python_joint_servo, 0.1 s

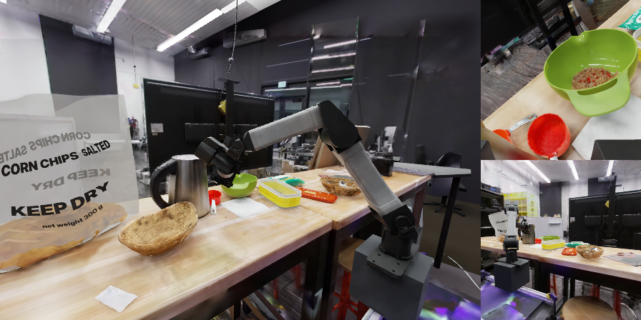R joints 45 128 106 -35 66 80, 468 271 125, 80 -49 -34, -60 -70 -40, 24. Camera -103 616 327, 78 -60 -17, -60 -80 3
arm.servo_j([0.782, 2.227, 1.844, -0.619, 1.151, 1.396])
arm.gripper.move(0.024)

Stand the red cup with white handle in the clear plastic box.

arm.servo_j([0.772, 2.248, 1.850, -0.602, 1.159, 1.396])
